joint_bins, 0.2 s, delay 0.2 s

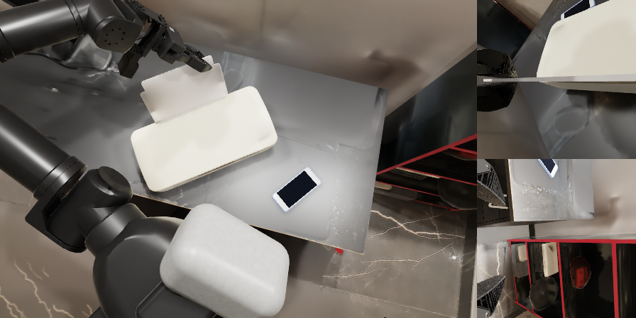R joints 32 -8 -59 -140 -1 43 78, 273 -443 208, 75 31 -59, 39 -92 2, 92. L joints 157 71 147 -110 -76 -37 22, 411 386 257, 42 -47 -78, 38 87 -32, 3. Camera 149 13 1102, 15 15 -98, 70 -72 0

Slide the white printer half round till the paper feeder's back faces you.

128 128 128 128 128 128 128 255 126 125 128 124 132 128 122 0
